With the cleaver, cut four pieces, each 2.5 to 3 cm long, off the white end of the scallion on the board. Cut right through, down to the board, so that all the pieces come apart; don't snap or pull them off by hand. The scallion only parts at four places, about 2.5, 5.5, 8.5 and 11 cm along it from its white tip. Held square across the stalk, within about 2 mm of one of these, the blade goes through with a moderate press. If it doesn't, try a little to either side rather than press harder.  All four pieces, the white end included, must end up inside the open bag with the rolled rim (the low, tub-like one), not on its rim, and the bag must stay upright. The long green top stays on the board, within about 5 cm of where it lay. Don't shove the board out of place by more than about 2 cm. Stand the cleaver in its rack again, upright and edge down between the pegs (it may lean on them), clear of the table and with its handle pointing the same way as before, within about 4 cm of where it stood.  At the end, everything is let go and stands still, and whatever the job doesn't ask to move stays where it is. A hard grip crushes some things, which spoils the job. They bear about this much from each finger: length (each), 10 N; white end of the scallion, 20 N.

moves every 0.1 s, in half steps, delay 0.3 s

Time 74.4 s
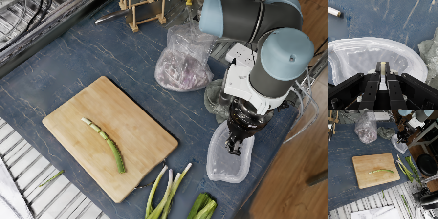C560 R551683327500600500476500403010

R500500500500500500516
R500500500500500500516
R500500500500500500516
R500500500500500500508
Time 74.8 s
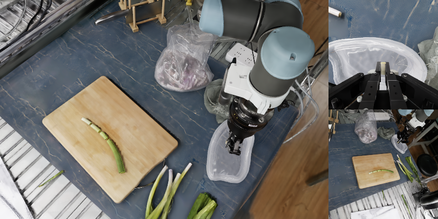C560 R551682327499600500476500403010

hold
R500478500
R500458500
R483424502
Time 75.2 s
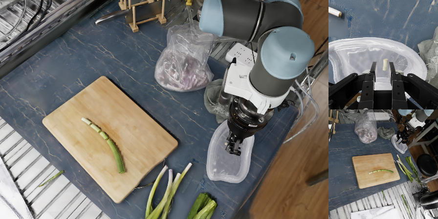C560 R551682327499600500476500403026

R469398503
R469414503
R476436504
R486464504
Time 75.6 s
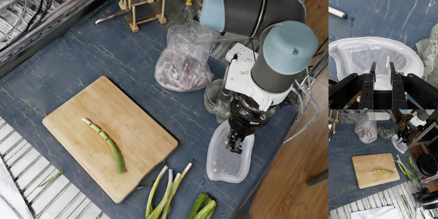C560 R550676327499600500476500403026

R493482502
R497492500
R499496502
hold
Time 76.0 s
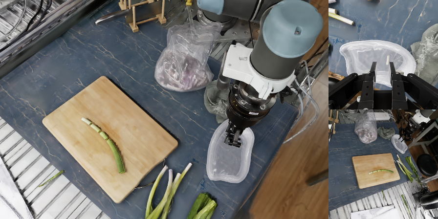C560 R547669327499600500476500403026

hold
hold
hold
hold
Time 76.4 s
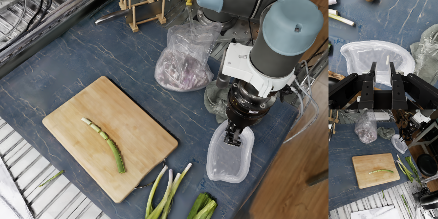C560 R547668327499600500476500403026

R485502496500502500500
R438504488500506500500
R367506480500512500500
R284512478501518498500
R204518488501524498500
R248516495501520498500
R202520520500522500500
R278516524500516500500
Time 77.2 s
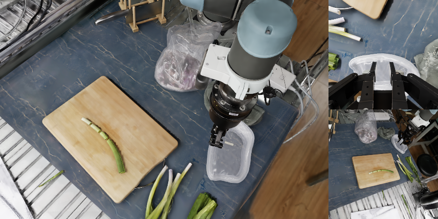C560 R529669325500600500470500405026

R228522551500520500500
R293518544500514500500
R244522576500520500500
R305518564500514500500
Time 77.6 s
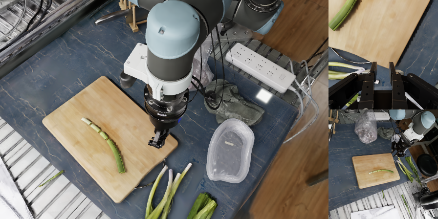C560 R497671327500600500462500407026

R266522594500518500500
R255526616500518500500
R303522598500516500500
R314522604500514500500
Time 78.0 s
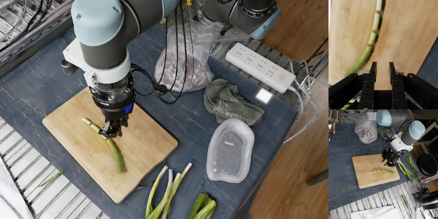C560 R469673334500600500456500410026

R359518586500512500500
R401514562500508500500
R439510541
R467506522
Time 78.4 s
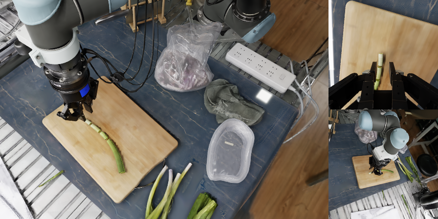C560 R445675347500600500450500413026

R484504510
R492504504
R496504502
R497504500
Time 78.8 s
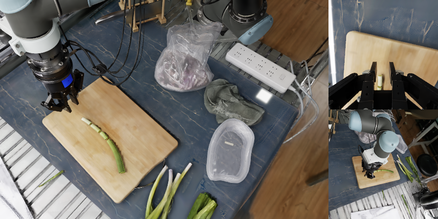C560 R438676352500600500448500415026

hold
hold
hold
hold
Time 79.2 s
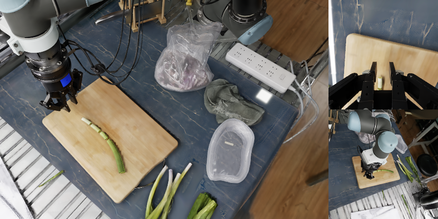C560 R437676352500600500448500415026

hold
R509504492
R518508484500502500500
R526512477
R533516475
R537518473501504498500
R537520473
R537522473
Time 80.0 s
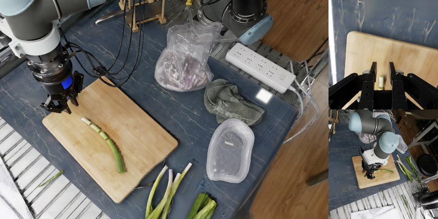C560 R439677350500600500448500415026

R537524476
R537526476
R533524481
R528524484
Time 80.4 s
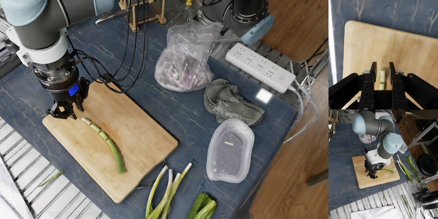C560 R443679346500600500447500415026

R524522489
R518516494500502500484
R513512497500502500484
R508508499500502500484
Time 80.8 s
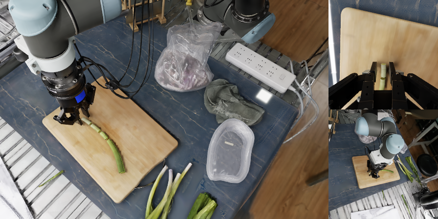C560 R447682344500600500446500416026

R506504499
R503502500500500500493
hold
hold
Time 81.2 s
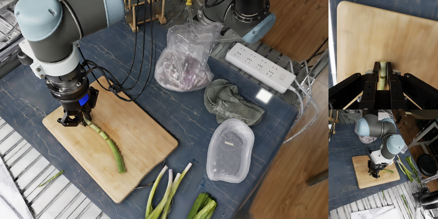C560 R448683343500600500446500416010

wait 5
R499476502
R494454501
R508420499
R522392498499498502500
R559376496499496502500
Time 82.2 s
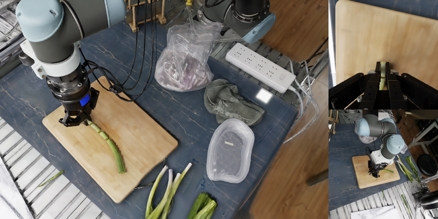C560 R448683344500600500446500416010

R589368495500492500500
R614366492500490500500
R630366492500488500500
R603398493500492500500
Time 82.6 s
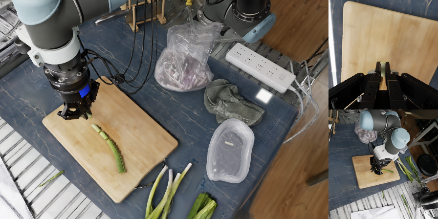C560 R453670343500600500447500415010

R572430496499494502500
R540460499
R518478499
R508490499
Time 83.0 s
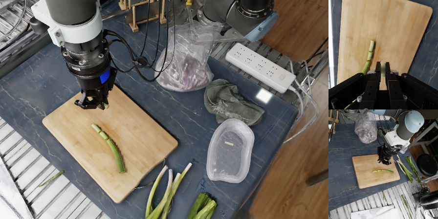C560 R467656343500600500451500413010

R503496500
hold
hold
hold
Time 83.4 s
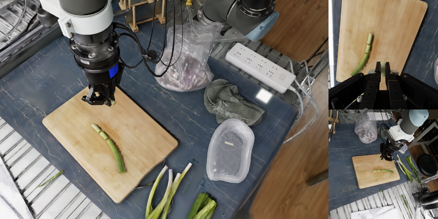C560 R469653342500600500452500413010

hold
R517506485500498500500
R570520451500492500500
R648538409500486500500
R738558373501478498500
R710550392501480498500
R768562390501476498500
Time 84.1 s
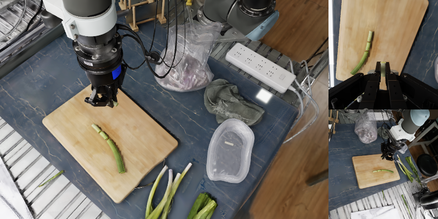C560 R474654339500600500453499412010

R705548424500482500500
R754558427500478500500
R694544450500482500500
R732550458500480500500
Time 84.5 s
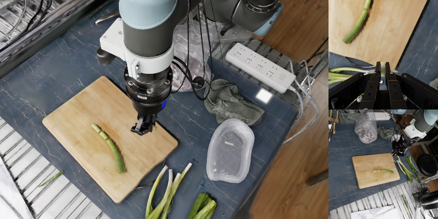C560 R502660325500600500461500408010

R737550470500478500500
R711544480500482500500
R655532489500486500500
R596520495500492500500
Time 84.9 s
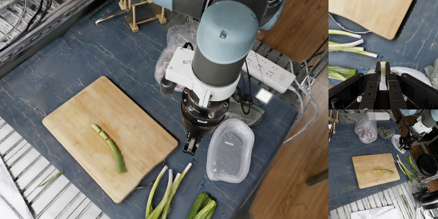C560 R529667318500600500469500405010

R550510499
R524506499
R510502500
R506502499
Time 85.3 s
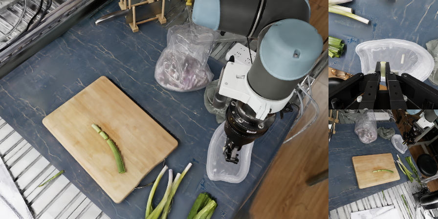C560 R547670317500600500474500403010

hold
hold
hold
hold
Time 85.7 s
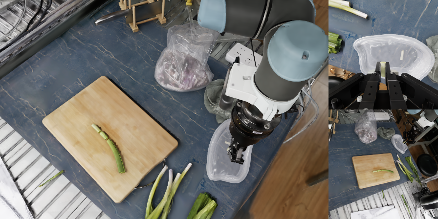C560 R549670317500600500474500403010

hold
R497526500
R497572500
R497594500
R499582502
R499558502
R499534502
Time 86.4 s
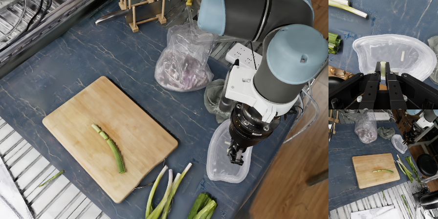C560 R548675317500600500474500403010

R500518500
R500508500
hold
hold
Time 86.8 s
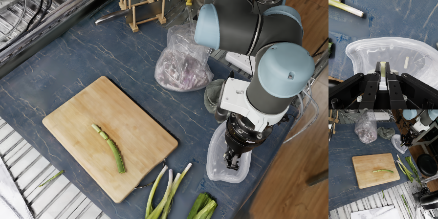C560 R548682317500600500474500403010

hold
R500498500500500500518
R500496500500500500518
R500496500500500500518
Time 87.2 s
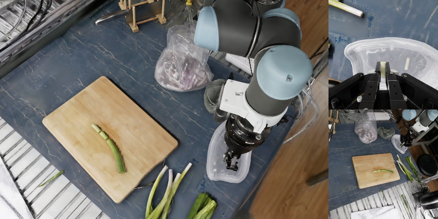C560 R548683317500600500474500403010

R500496500500500500518
R500496500500500500509
R500496497
R500476497
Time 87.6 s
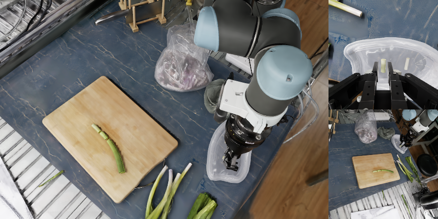C560 R548683317500600500474500403029

R498456499
R485424503
R468398508
R471414507
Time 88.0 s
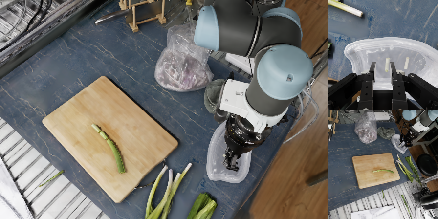C560 R548681317500600500474500403028

R477436507
R486464504
R493482502
R497492500
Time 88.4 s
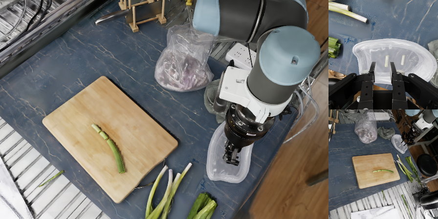C560 R545671318500600500474500403028

R500496500
hold
hold
hold
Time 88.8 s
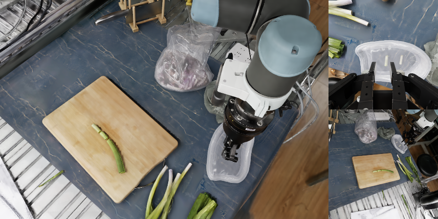C560 R544668318500600500474500403028

hold
R486502499500502500500
R440506498500508500500
R373510498500518500500
R294516507500528500500
R222524523500540500500
R265520524500534500500
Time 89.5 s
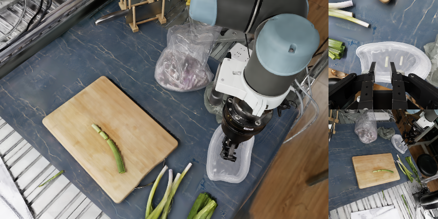C560 R541668318500600500473500404028

R227524550500538500500
R298518543500528500500
R256522571500534500500
R226526601500540500500
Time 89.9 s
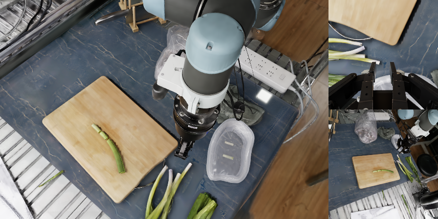C560 R511670320500600500459500409028

R275522588500534500500
R258524613500536500500
R268524626500536500500
R319520604500528500500
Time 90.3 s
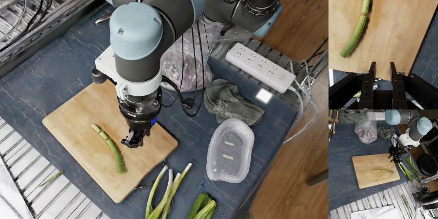C560 R482673329500600500446500416028

R336518605500526500500
R377516586500520500500
R416512560501514498500
R447510540501508498500
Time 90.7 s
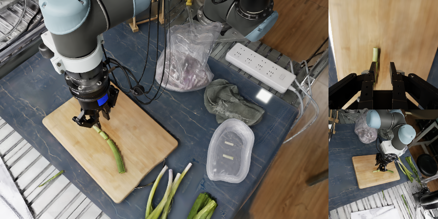C560 R457675342500600499435499424028

R471506520
R487506510
R493504505
R497504503
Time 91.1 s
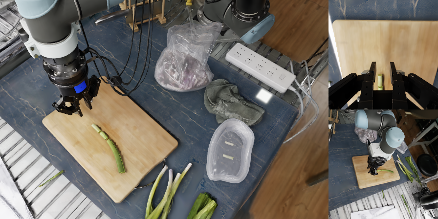C560 R447676349500600500431500427028

R499504502
hold
hold
hold
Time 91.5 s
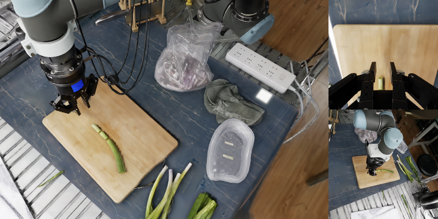C560 R446676349500600500431500428028

hold
R508504491
R515508481
R521512474
R526514467499502502500
R528516466
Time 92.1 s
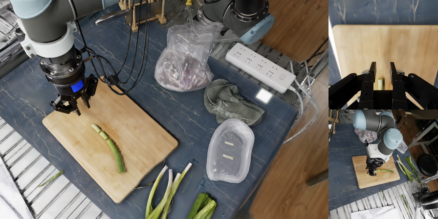C560 R446677349501600500431500428028

R529518464
R525516469
R527518470
R528520471
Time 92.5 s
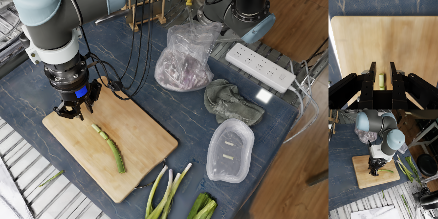C560 R449678345500600500431500428028

R530522473
R528524474
R526522477
R521522481
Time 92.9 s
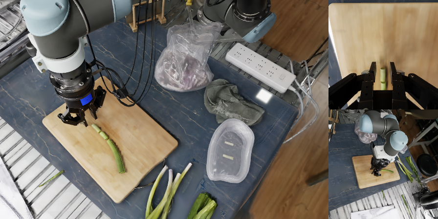C560 R452680341500600499430499428028

R516516487503500500482
R511512493503500500482
R507506495502500501482
R504502498
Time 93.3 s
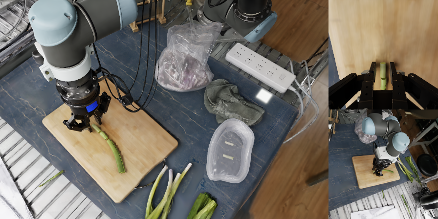C560 R455682339500600499430499428028

R501500498500500500491
hold
hold
hold
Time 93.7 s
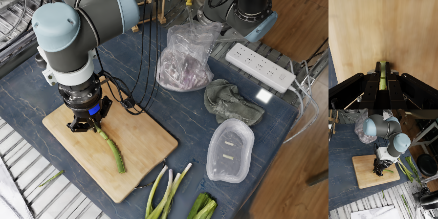C560 R456683338500600500430500428011

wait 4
R497478500
R493456499
R510422500
R526392500499496502500
R562374503499492502500
R592366504499486502500
R580396503499488502500
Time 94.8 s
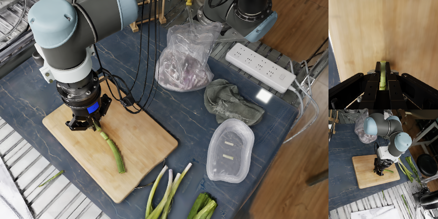C560 R456678338500600500430501428011

R560426502500490500500
R534456502
R517476501
R508486499
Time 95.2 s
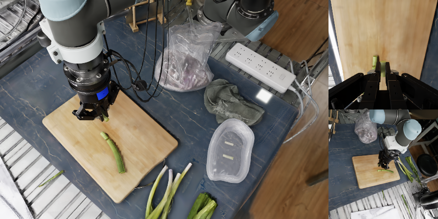C560 R465664339500600500434500425011

R504492498
R501494498
hold
hold
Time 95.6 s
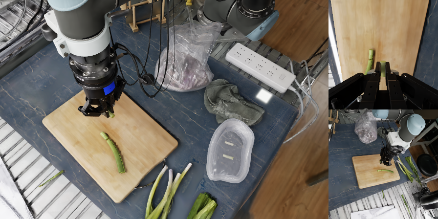C560 R468662339501600500435501424011

hold
hold
hold
R522504489500498500500
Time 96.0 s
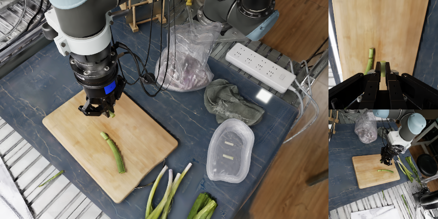C560 R468661339500600500435500424011

R580510461500488500500
R666520428500474500500
R761532405500460500500
R730528421500464500500
R788534426500456500500
R717526454500466500500
R763532463500460500500
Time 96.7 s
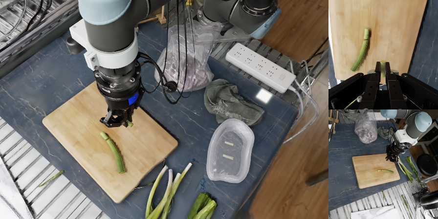C560 R488663329500600500444500417011

R700526478500470500500
R734530490500464500500
R735530504500464500500
R709526511500468500500
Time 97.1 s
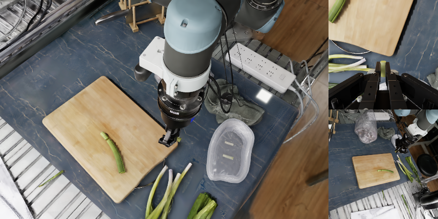C560 R518666323500600500458500409011

R654520513502476501500
R596514511502484501500
R551508507502492501500
R525506504
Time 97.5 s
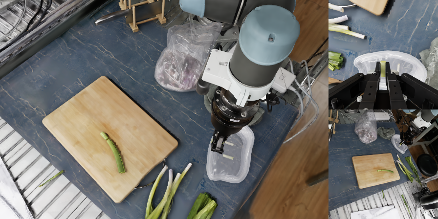C560 R544669323500600499471499404011

R512504504
R505504504
R502502504
hold
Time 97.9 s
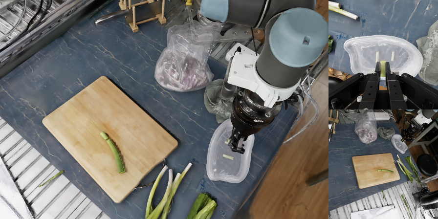C560 R550670323500600500475500403011

hold
hold
R498524499
R498566499
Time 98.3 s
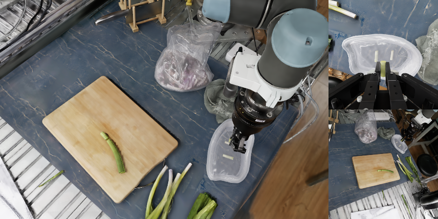C560 R550671324500600500475500403011

R498586499
R498578499
R500558500
R500534500
R500518500
R498510499
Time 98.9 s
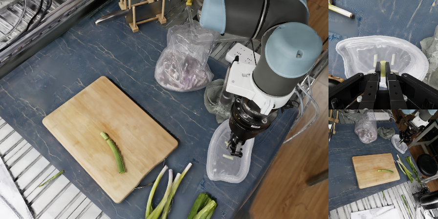C560 R550679324499600500475500403011

R498506499
R498504499
hold
hold
